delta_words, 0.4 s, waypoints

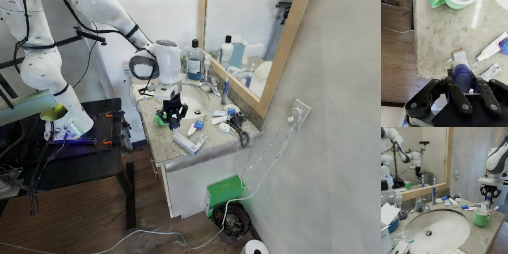R -70 550 587, 2 99 -11, 90 3 44, 35. Camera 658, 0 69 72, 100 -1 0

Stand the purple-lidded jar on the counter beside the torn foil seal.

R left 42 down 22 near 42 tipnear 1 cw 13 tipright 1 close 35
